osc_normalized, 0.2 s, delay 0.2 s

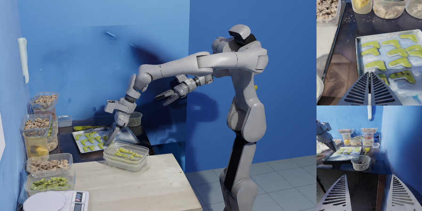R 349 -256 101, 92 1 -38, 1 -100 -1, 119. L 744 57 35, 46 -6 -89, -11 -99 1, 2. Camera 1050 1623 803, -32 -88 -34, -94 34 0

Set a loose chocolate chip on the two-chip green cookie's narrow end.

[0.000, 0.000, 0.000, 0.000, 0.000, 0.000, -0.98, -0.001, -0.001, 0.000, 0.000, 0.000, 0.000, 0.99]
